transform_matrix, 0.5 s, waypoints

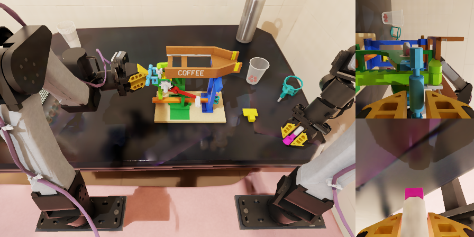R 187 -325 54, -27 38 -89, -82 -58 0, 19. L 357 106 145, 21 -98 -1, 0 -1 100, 13. Camera -81 11 547, 57 -1 -82, -1 -100 0
right matrix: 0.512 -0.816 -0.268 0.187 -0.723 -0.578 0.379 -0.325 -0.464 0.000 -0.886 0.054; gripper: 0.019
left matrix: 0.978 0.001 0.206 0.357 0.206 -0.011 -0.978 0.106 0.002 1.000 -0.011 0.145; gripper: 0.013

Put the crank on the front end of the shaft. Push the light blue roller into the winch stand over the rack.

right matrix: 0.512 -0.816 -0.268 0.188 -0.723 -0.578 0.379 -0.325 -0.464 0.000 -0.886 0.054; gripper: 0.000
left matrix: 0.976 0.004 0.219 0.361 0.219 -0.005 -0.976 0.105 -0.003 1.000 -0.006 0.145; gripper: 0.000
